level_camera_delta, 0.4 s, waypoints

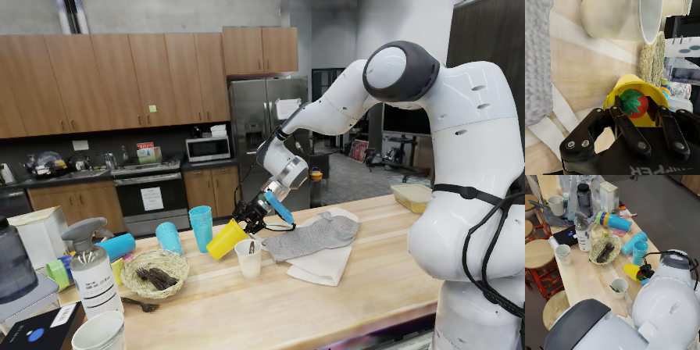R -124 392 704, -73 58 -36, -52 -82 -25, 46. Camera 470, -2 27 96, 100 8 0

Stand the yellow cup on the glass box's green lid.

R502499501501500500459
